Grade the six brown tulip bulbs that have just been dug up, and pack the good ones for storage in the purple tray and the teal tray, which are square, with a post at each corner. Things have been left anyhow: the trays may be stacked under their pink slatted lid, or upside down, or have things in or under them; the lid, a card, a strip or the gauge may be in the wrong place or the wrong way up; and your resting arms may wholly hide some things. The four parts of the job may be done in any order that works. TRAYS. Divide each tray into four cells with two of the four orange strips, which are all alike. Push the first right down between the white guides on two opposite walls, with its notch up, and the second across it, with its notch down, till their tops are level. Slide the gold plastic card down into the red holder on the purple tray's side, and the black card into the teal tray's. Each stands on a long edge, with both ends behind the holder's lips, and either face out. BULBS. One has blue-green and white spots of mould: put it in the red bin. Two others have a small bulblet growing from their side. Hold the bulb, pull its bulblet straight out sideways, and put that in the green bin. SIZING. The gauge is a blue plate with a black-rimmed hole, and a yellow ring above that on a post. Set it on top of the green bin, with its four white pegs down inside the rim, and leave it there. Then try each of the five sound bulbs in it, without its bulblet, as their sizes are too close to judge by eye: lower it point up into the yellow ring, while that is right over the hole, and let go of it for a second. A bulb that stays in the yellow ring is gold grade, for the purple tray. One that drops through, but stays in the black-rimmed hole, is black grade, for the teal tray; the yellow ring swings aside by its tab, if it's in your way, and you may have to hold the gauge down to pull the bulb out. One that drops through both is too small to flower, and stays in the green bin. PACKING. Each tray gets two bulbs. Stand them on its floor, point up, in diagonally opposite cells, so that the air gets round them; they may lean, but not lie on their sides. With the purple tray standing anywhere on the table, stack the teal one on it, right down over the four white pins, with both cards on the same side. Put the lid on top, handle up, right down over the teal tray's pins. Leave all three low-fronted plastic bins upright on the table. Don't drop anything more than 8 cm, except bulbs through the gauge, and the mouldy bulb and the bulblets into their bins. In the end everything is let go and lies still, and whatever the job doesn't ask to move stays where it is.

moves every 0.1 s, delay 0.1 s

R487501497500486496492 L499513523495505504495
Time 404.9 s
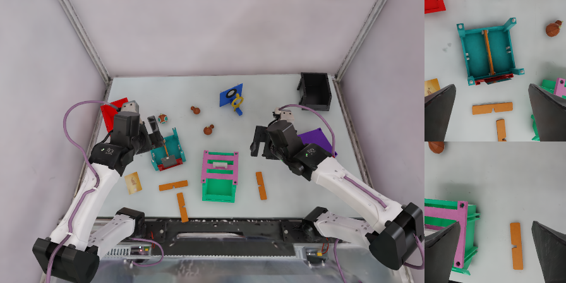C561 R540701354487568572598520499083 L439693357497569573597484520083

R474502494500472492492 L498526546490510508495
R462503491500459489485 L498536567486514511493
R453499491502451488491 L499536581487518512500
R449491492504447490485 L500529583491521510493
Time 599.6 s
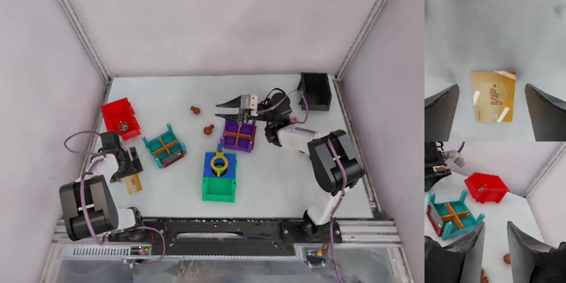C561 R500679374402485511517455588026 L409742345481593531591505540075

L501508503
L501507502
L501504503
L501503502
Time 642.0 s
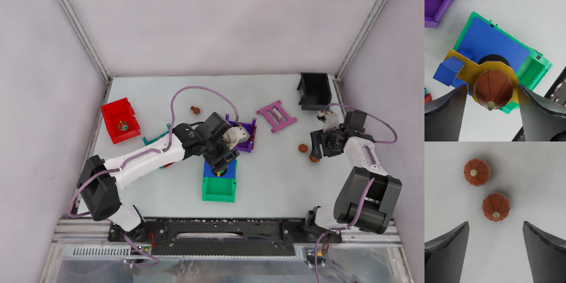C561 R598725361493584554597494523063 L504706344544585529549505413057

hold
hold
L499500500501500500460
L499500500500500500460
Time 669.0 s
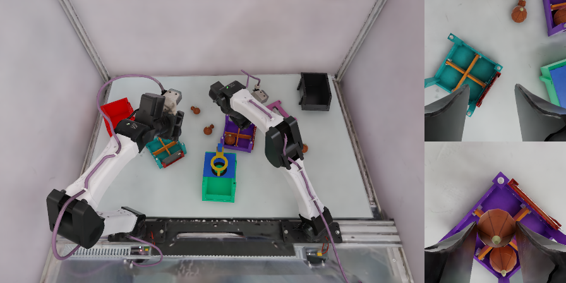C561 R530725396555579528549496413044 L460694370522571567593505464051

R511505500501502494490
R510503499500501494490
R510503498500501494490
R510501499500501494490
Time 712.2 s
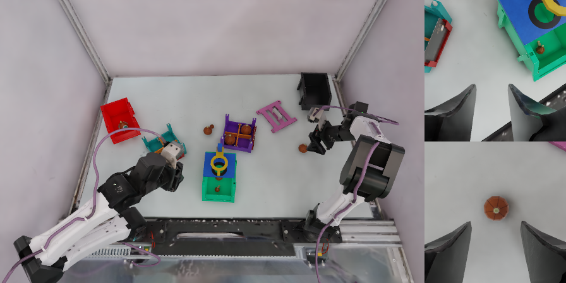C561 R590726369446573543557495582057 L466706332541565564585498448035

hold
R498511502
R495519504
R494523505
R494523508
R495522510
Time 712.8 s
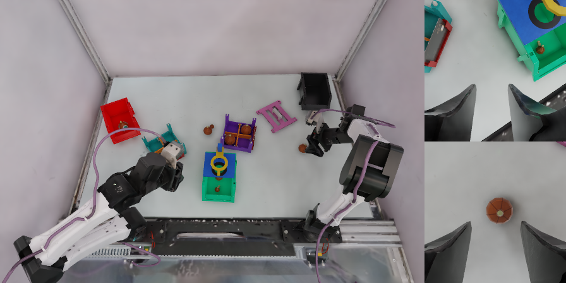C561 R589729369446573543556494582057 L466706332541565565585498448035

R496522509
R497519507
R499515506
R499514505498502499500
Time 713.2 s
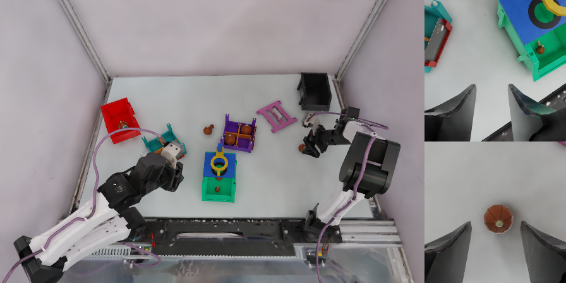C561 R587734370446572543556493583057 L466706332541565565585498448035

R498514505498502499500
R497516504497502499500
R497517504497502500500
R498514503497502500500
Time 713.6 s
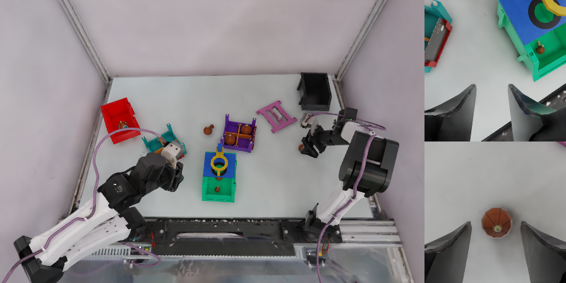C561 R587735371446572543556492582057 L466706332541565565585498448035

R499512503497502500500
R499509502498502500500
R499508502
R499508501497502500500
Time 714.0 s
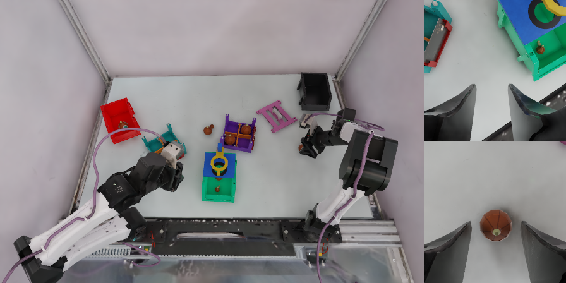C561 R587737372446572544556492582057 L466706332541565565585498448035

R499507501497502500500
R499506501
R500504501
R501501501
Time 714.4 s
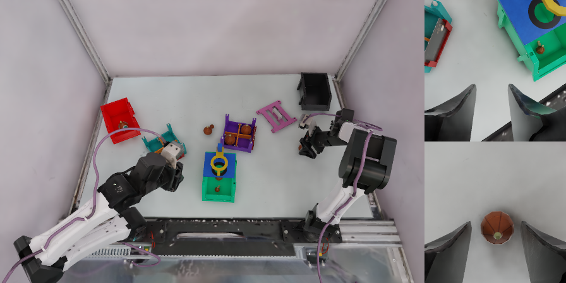C561 R586739372447573542557494582057 L466706332541565565585498448035

hold
hold
hold
R500500500500499500460
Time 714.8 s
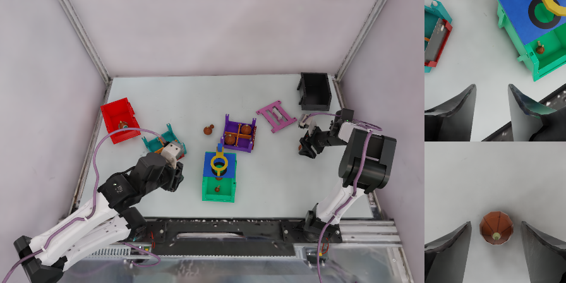C561 R586739372447574543558494581057 L466706332541565565585498448035

R500500500500499500460
R500500500500499500460
R500499501500499500463
R500499501500499500463
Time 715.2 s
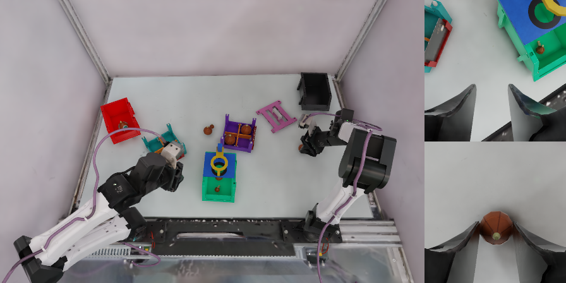C561 R586739372447574543558494581038 L466706332541565565585498448035

R500499500500499500463
hold
hold
hold
hold
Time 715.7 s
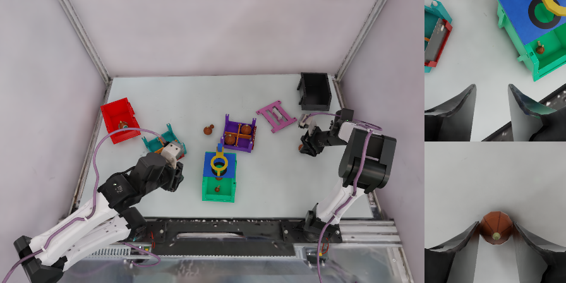C561 R586739372447574542558495581038 L466706332541565565585498448035

hold
hold
R500492502
R500485503
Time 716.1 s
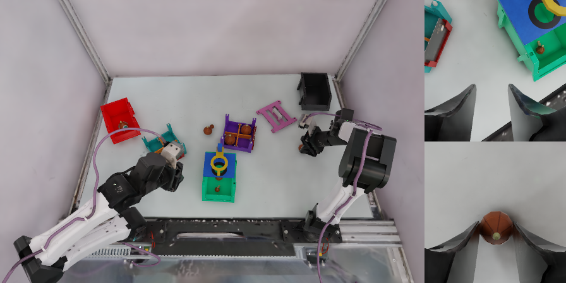C561 R586739372447574542557495582038 L466706332541565565585498448035

R501478504
R500473503
R482466485499500497490
R463459468497499494490
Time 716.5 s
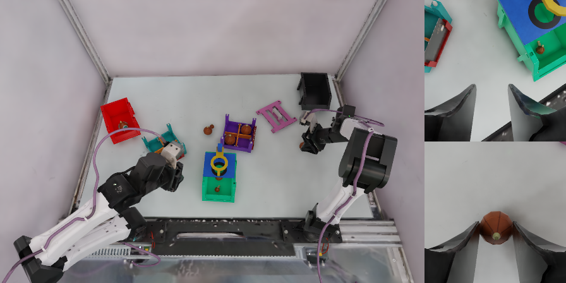C561 R586736372447574540557496582038 L466706332541565565585498448035

R447451455496499492490
R441452447494501492490
R443460446492505492490
R445467447491509493490
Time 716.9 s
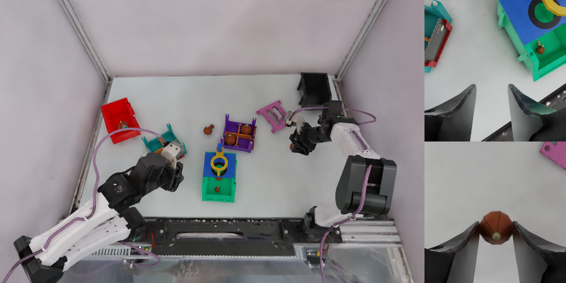C561 R569720362449578537549491586037 L466706332541565565585498448035

R444470452491511493490
R444469457493513494490
R443469467496516496490
R441464478500518498490
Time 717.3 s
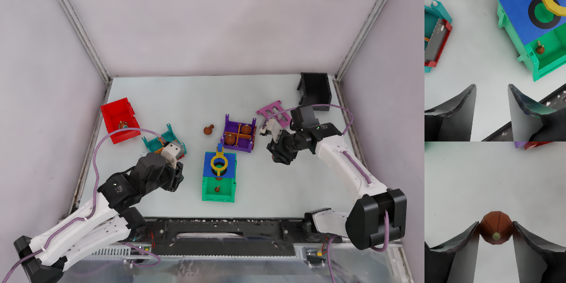C561 R548710346454584531546493589037 L466706332541565565585498448035

R437461490504519501490
R434461497506520504490
R430469504506520507490
R427478510506520510490
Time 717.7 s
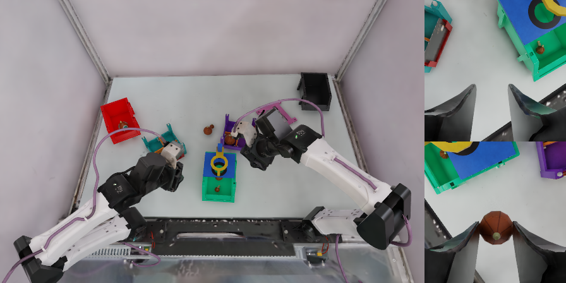C561 R527700338457584533549491587037 L466706332541565565585498448035

R424491516507520513490
R421498520508519517490
R442496521508516516490
R463489521508513514490
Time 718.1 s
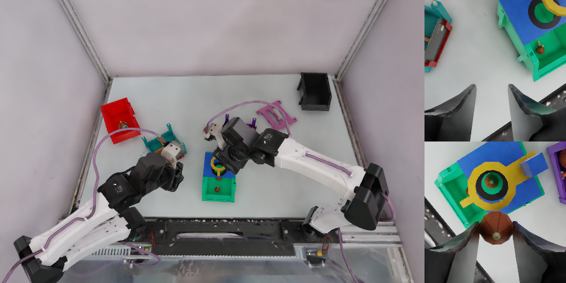C561 R506702337458583537557492582038 L466706332541565565585498448035

R481481521508511513490
R489482517507509510490
R490484515506507509490
R491485514506506508490
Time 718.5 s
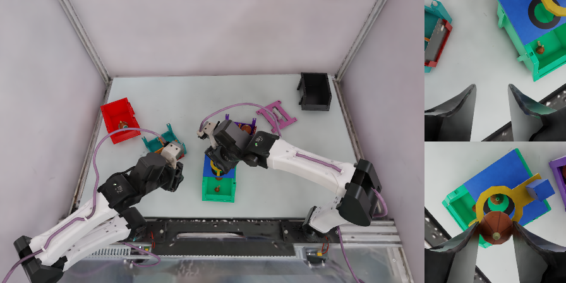C561 R501702339456580541562494578038 L466706332541565565585498448035

R492486512505505507490
R494488509504503505490
R497490506503502504490
R498492503502501503490
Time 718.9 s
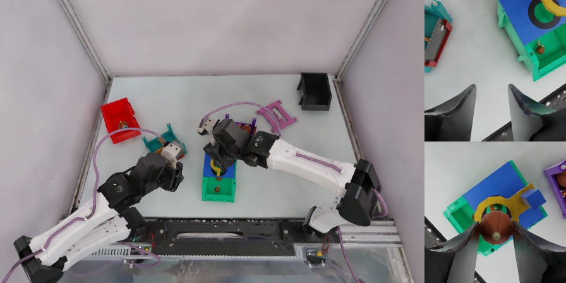C561 R499700341454576546565494575038 L466706332541565565585498448035

R500495501
R501496499
R501497499
R501499498
